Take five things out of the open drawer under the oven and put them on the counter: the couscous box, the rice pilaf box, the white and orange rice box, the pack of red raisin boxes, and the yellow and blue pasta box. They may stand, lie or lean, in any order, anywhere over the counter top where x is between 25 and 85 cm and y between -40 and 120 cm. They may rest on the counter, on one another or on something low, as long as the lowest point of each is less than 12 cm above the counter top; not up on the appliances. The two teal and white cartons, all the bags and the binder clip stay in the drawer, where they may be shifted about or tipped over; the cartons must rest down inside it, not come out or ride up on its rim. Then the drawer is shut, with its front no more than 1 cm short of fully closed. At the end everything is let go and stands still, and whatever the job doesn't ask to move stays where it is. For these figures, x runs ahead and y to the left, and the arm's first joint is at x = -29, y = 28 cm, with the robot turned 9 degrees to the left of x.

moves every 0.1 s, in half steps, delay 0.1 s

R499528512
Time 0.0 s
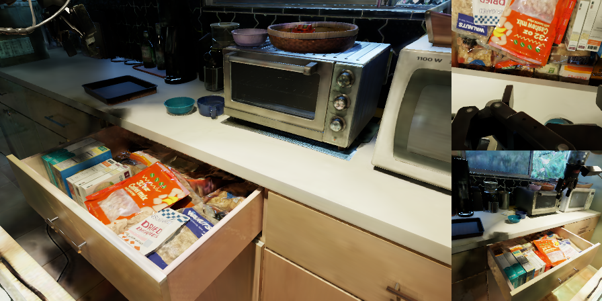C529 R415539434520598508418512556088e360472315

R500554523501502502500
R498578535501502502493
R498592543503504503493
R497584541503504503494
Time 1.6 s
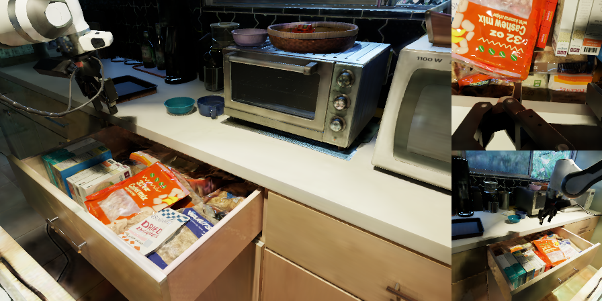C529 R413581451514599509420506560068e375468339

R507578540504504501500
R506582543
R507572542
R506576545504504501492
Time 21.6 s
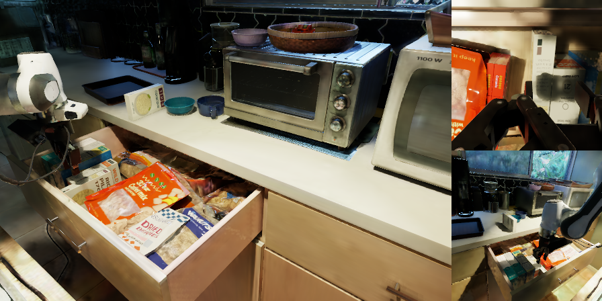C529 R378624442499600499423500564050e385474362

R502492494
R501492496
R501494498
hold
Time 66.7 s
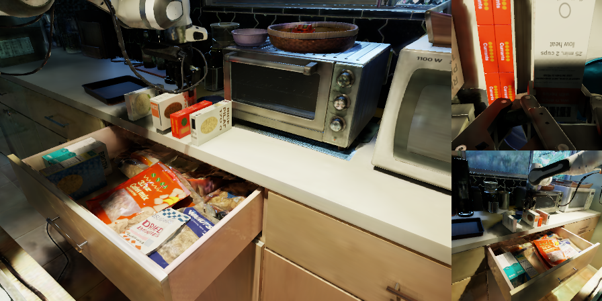C529 R465583495502600508423497563044e411495383

R524526517491500495490
R520528510491500495490
R517530505491500495490
R514532502491500495490
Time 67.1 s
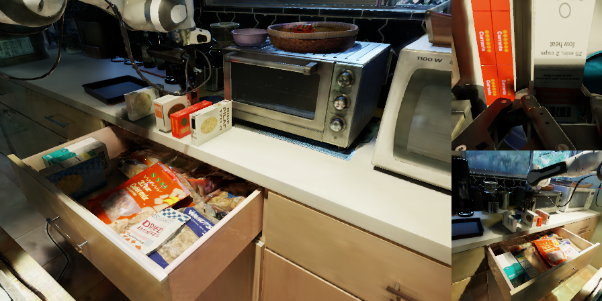C529 R466585497502600508423496563044e412498385

R514528502492500493490
R514522502492500493490
R514518502492500493490
R516516503493500494490
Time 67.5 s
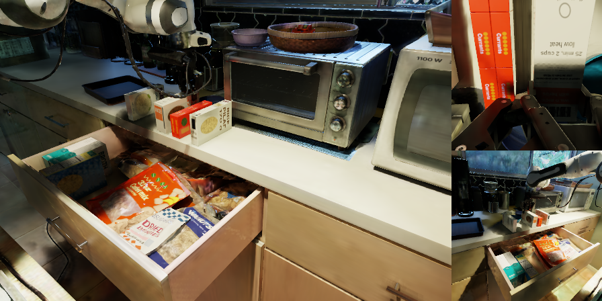C529 R466587497501600507423496564044e413499386

R516514503493500494490
R516514503493500494490
R512514503493500494490
R508512502493500496490
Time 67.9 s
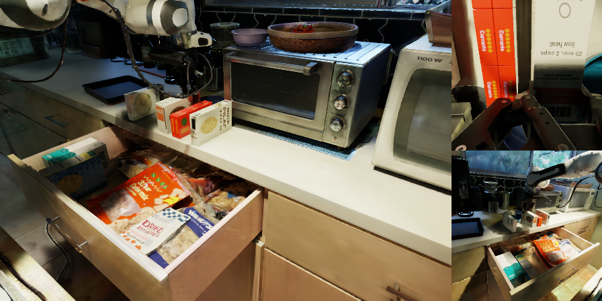C529 R467588497502600506423498563044e413500387

R504508501
R504506499
R505504497
R503502497
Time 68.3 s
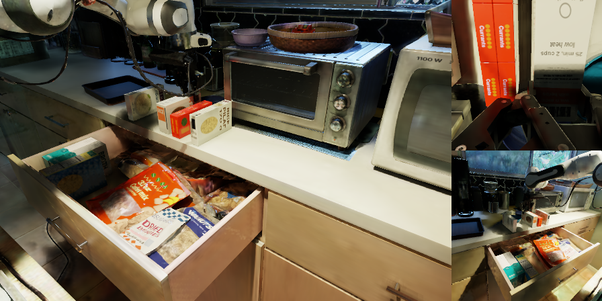C529 R468589498504600504422501563044e413502388

R501502496
R499502496
R499502498
R499502498
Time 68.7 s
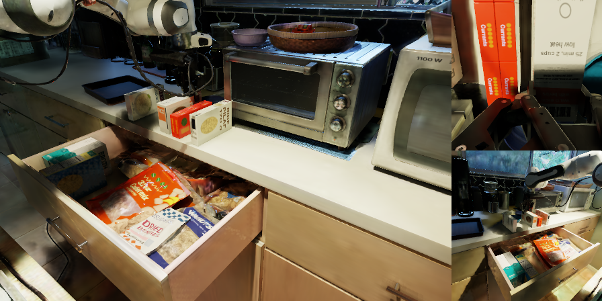C529 R468589498504600504423501563044e413502389

R499502498
R499502498
R499502498
R499502498
R499502498500500500517
R499502498500500500517
R499502498500500500517
R499502498502500501512
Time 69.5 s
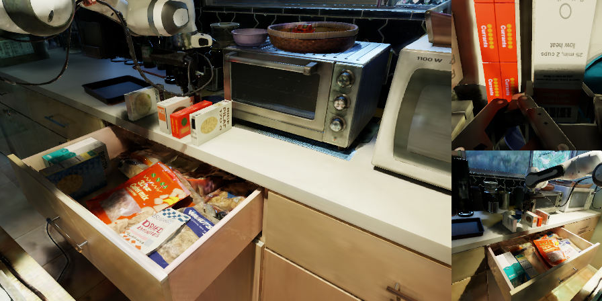C529 R469589498504600503423501564054e413502389

R496496499
R496494501
R496494501
R496494501
R496494501
R496494501
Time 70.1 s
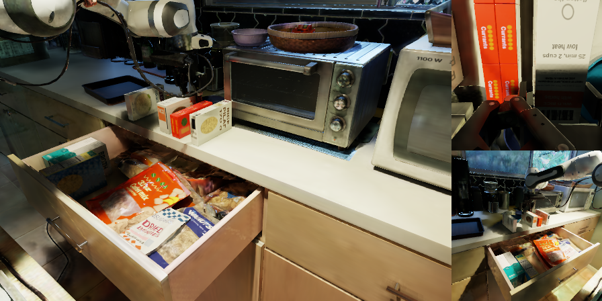C529 R469590497504600503423501564061e413502389

R496494499
R496496499
R488468490
R482440484
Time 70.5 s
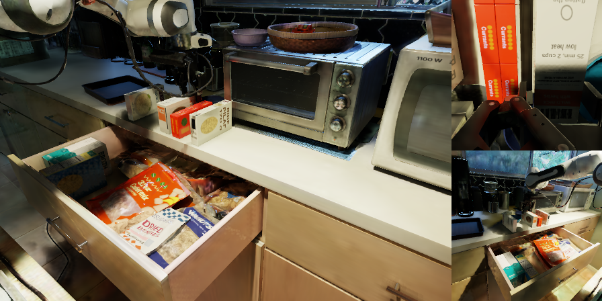C529 R468589497504600504423501563061e412501388

R457434475
R433440464
R432462462
R420480458
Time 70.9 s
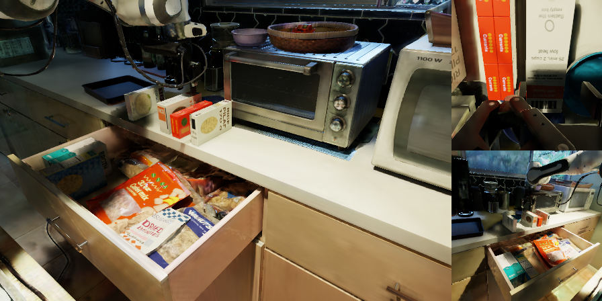C529 R464580496505600506422500563061e410495384

R416492459
R417498463
R412498464
R411496464
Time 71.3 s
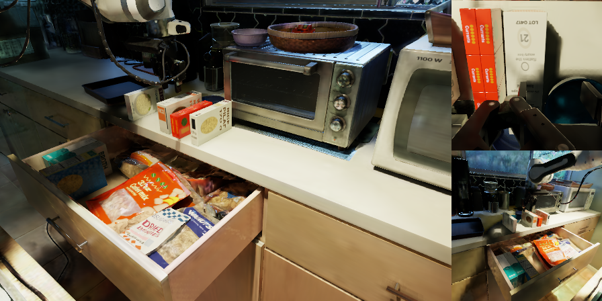C529 R452578490504600504422501563061e404488378

R416494467
R414494467500504500506
R414492467502504501506
R419494470502504501505
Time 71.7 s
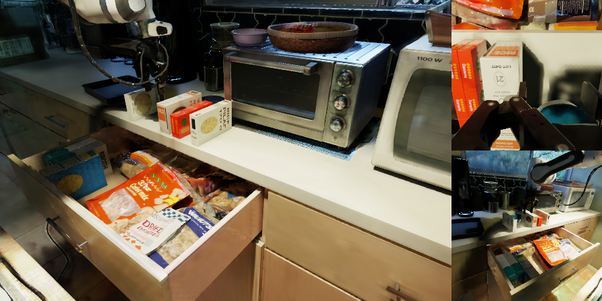C529 R438578486504600503422501563065e398482372

R417498470
R415502469
R421504471
R420512473
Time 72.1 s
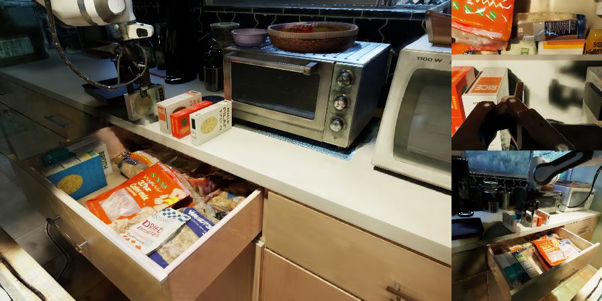C529 R426579481505600503423502563068e393477367

R420516473
R426518476
R425526478
R427532479
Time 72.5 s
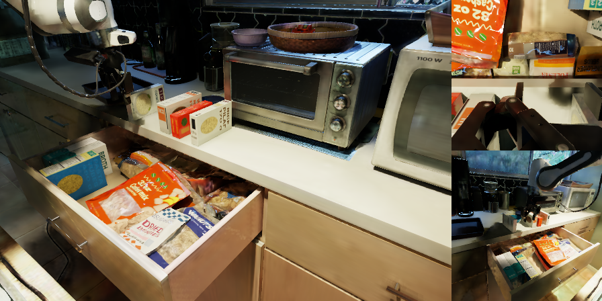C529 R414583476505600503423502563068e389475363

R432532482
R430534482504504501505
R430536484504504499505
R434534485504504499505
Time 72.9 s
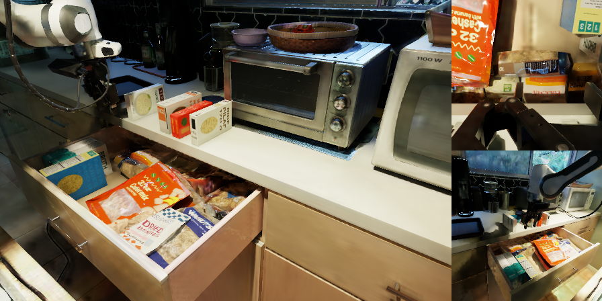C529 R403590471505600503423501564070e386474360

R434534485
R435536486
R441532487
R439534489
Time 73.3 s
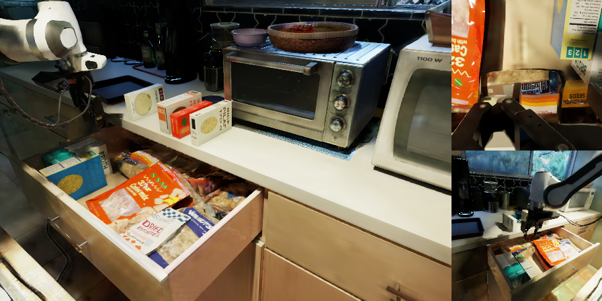C529 R391597466504600504424501565073e384473359

R436534490
R440532491
R438534492502502499505
R435538494502502499505
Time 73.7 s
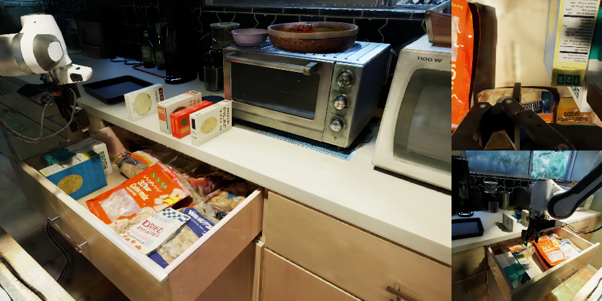C529 R381604462504600504424501565073e382473360

R438536497
R439538501
R444536505
R451532511
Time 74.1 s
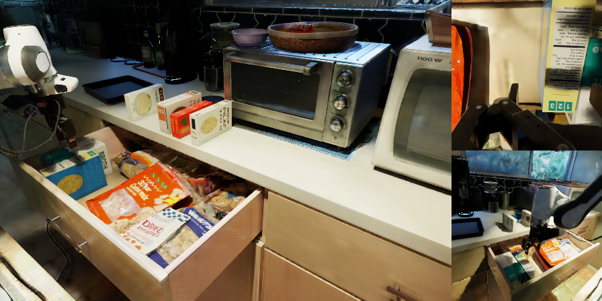C529 R372610457505600504424501565078e380473360

R459528513
R470520518
R475516522
R479514523
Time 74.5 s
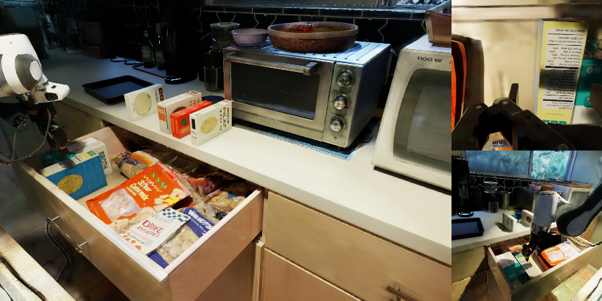C529 R366614454505600504424501565078e380474362

R478512525
R478512525
R476512524
R477512522
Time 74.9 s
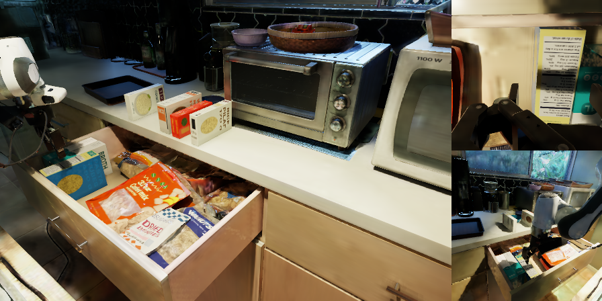C529 R364616453505600504424501565078e379474363

R481510524
R486508527
R492504529
R494502529
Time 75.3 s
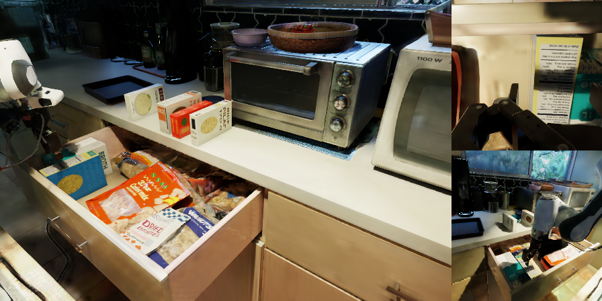C529 R362617453505600504424501565078e379474363

R494502529
R494502529
R494502529
R495502526
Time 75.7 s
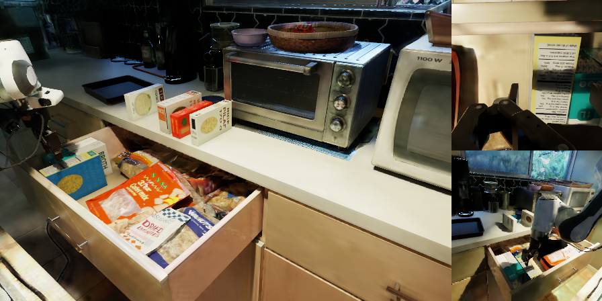C529 R362617454505600505424501565078e379475364

R499502518
R502502509
R504500501
R503498497
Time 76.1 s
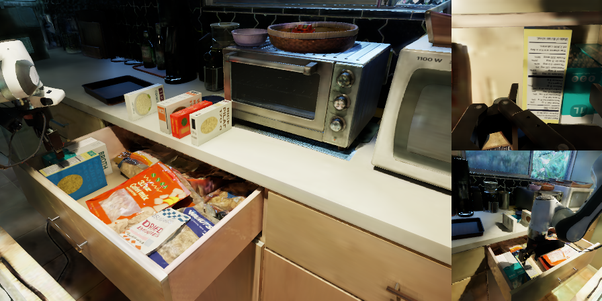C529 R361618457504600505424500565078e380476366

R504496495
R502496494
R502496494
R504496495
R504496495
R503494497
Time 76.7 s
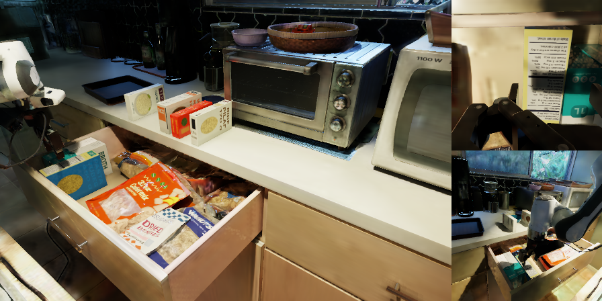C529 R361618457505600505424500565078e380476367

R503494497
R502494499
R501494498
R501496498
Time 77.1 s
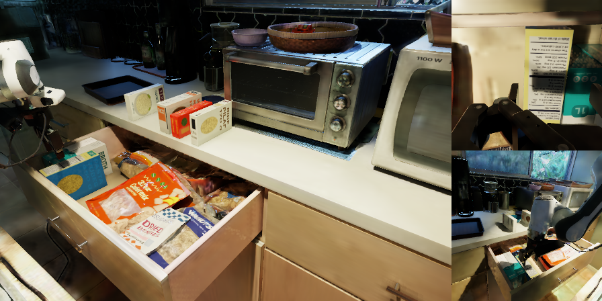C529 R361618457505600505424501566078e380476366

hold
R487512488500502500500
R473526478500504500500
R467542472500506500500
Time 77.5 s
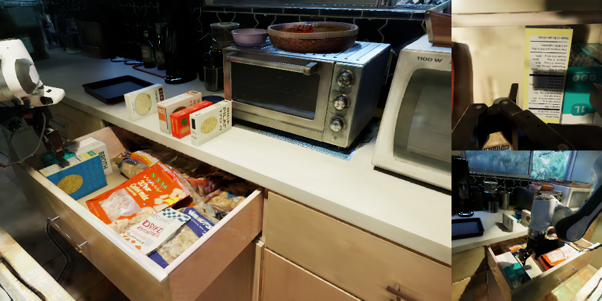C529 R361617456505600505425501566078e379476366

R467554472502506501500
R476560483501506502500
R485562494503506503500
R491560502503504505500
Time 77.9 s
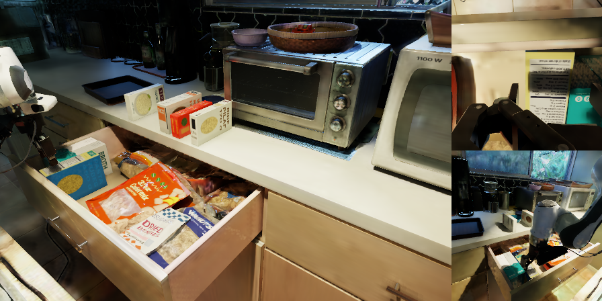C529 R357622452508600504426503567078e378476368

R493558504503502505500
R493562502503502505500
R495564503503502505500
R508554494503492505500
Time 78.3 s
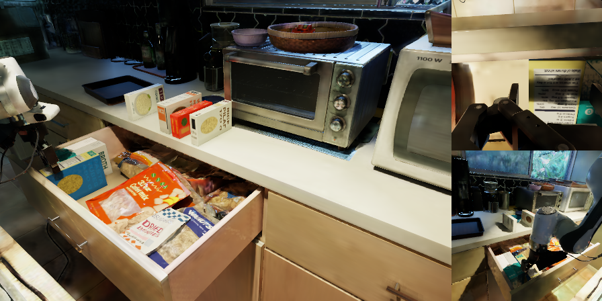C529 R358629451508600504427504568078e379479372

R521542485502482507500
R530528482502476507500
R539518480502470507500
R540514497503478505500
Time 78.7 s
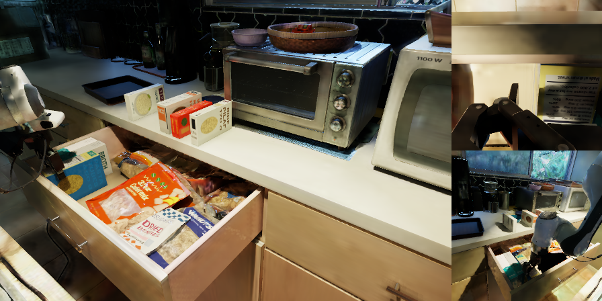C529 R361633450507600504422503563078e380480375

R538510513503486505500
R528508525503492505500
R522508533503494505500
R515508534503494505500
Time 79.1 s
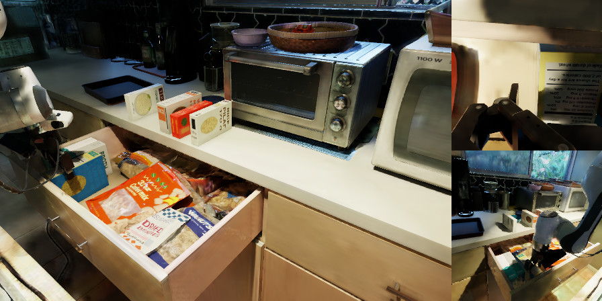C529 R367633450507600505419503558078e383480375

R510512530503496505500
R504516522501496504460
R502518515500498506460
R501518511498498506460
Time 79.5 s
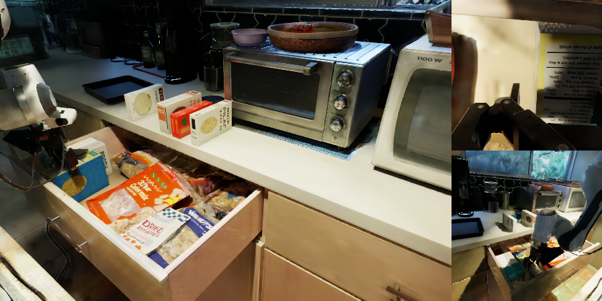C529 R369633453507600506418502557070e383481375

R502518507498498506460
R501518504498498506460
R501518504498498506460
R499518504498498506460
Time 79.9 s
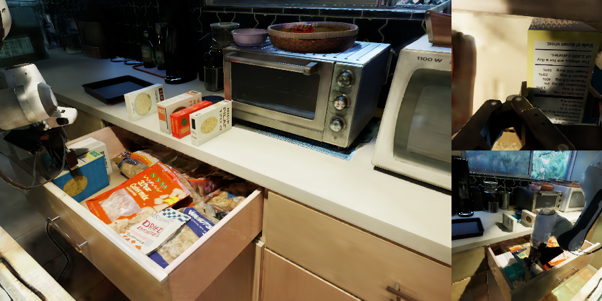C529 R369632454507600507418502557058e384481375

R499518504
R497518503
R495518503
R496518501
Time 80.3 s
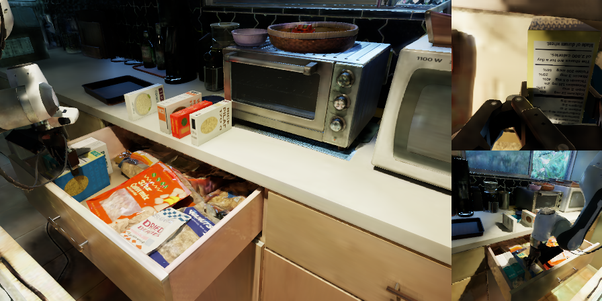C529 R369632454506600507417501556058e384481375

R496494501
R496470499
R498430499
R499392502
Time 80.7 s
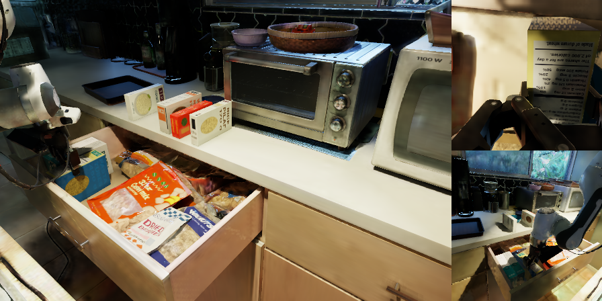C529 R370632455504600505417500556058e385480375

R501356502
R503330503506500495490
R506326500506500493490
R506330495506500493490
